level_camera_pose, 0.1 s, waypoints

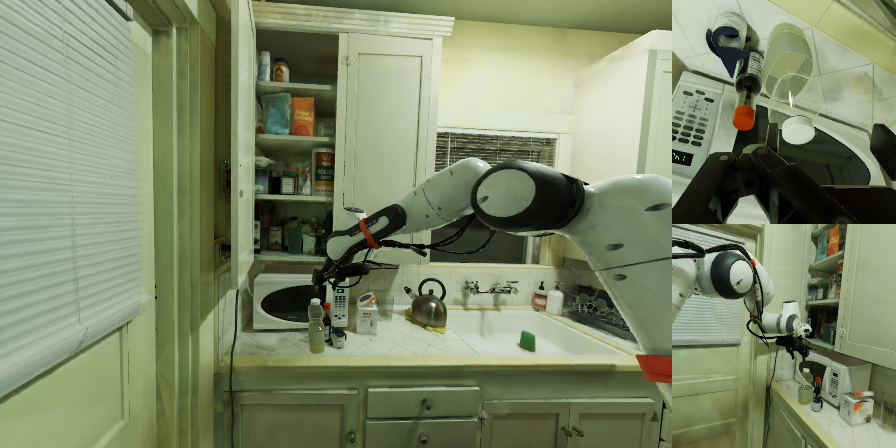R -30 296 819, -25 90 36, -85 -2 -53, 70. Camera 585, 0 5 100, 100 -3 0
R493574455475590536415498447070

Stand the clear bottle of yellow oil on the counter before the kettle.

R491576461473588539417500444071
